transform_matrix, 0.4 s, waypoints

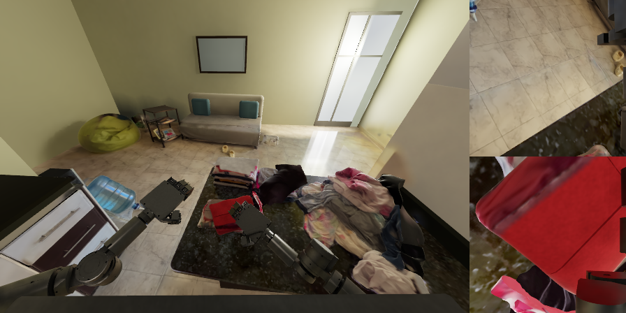R 450 -43 94, 45 2 -89, -85 -28 -44, 43, tips -59 -65 138, -68 -114 135, -45 -133 134, -6 -90 63. L 455 228 211, 28 11 -95, 96 -9 27, 44, tips -58 83 128, -63 132 123, -41 159 128, -11 105 33. Base. Camera 50 1 718, 83 -1 -56, -1 -100 0
right matrix: 0.260 -0.853 0.453 0.450 -0.960 -0.280 0.025 -0.043 0.105 -0.441 -0.891 0.094; gripper: 0.043; thumb: -0.059 -0.065 0.138; index: -0.068 -0.114 0.135; middle: -0.045 -0.133 0.134; ring: -0.006 -0.090 0.063
left matrix: 0.060 0.957 0.282 0.455 0.990 -0.094 0.108 0.228 0.130 0.273 -0.953 0.211; gripper: 0.044; thumb: -0.058 0.083 0.128; index: -0.063 0.132 0.123; middle: -0.041 0.159 0.128; ring: -0.011 0.105 0.033
base: 0.000 0.000 0.000

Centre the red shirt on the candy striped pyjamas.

right matrix: 0.256 -0.843 0.473 0.448 -0.961 -0.274 0.033 -0.044 0.102 -0.463 -0.880 0.070; gripper: 0.045; thumb: -0.059 -0.065 0.137; index: -0.068 -0.113 0.135; middle: -0.045 -0.132 0.134; ring: -0.005 -0.090 0.064
left matrix: 0.060 0.957 0.282 0.455 0.990 -0.094 0.106 0.228 0.128 0.273 -0.953 0.211; gripper: 0.045; index: -0.063 0.131 0.123; middle: -0.041 0.158 0.128
base: 0.000 0.000 -0.001
